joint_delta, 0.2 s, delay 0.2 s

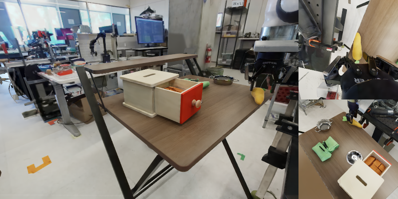R joints -6 23 -8 -141 7 163 53, 448 -115 35, -2 1 -100, 95 30 -2, 61. Camera 352 557 229, 68 -62 -39, -68 -73 -3

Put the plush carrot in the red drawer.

R489536513516513531490499
